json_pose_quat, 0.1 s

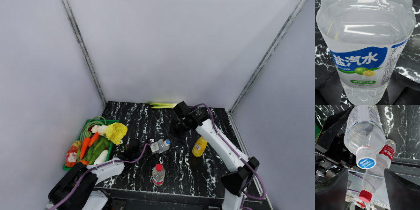R 284 -8 238, 13 39 -91, -23 -88 -41, 53. L 300 60 108, 48 -82 -31, -87 -40 -30, 56. Camera -64 42 868, 70 4 -72, 7 -100 1
{"right": {"position": [0.284, -0.008, 0.238], "rotation": [0.208, -0.969, 0.126, -0.038], "gripper": 0.053}, "left": {"position": [0.300, 0.060, 0.108], "rotation": [0.206, 0.630, -0.510, 0.549], "gripper": 0.056}}

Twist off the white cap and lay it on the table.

{"right": {"position": [0.288, -0.001, 0.218], "rotation": [0.203, -0.970, 0.126, -0.040], "gripper": 0.052}, "left": {"gripper": 0.016}}
